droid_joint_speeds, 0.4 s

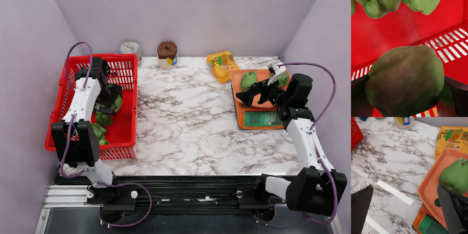R joints -10 68 52 -4 -45 -7, 362 -247 261, 77 58 -26, 56 -81 -14, 103. L joints 3 97 85 -65 -4 -72, 350 304 162, 22 9 -97, 94 -27 19, 75. Camera -159 45 959, 49 0 -87, 0 -100 0

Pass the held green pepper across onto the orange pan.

[0.16, -0.33, -0.16, 0.05, -0.20, 0.38, 0.00, 0.17, -0.03, 0.84, -0.62, 0.77, 0.33, 0.66]
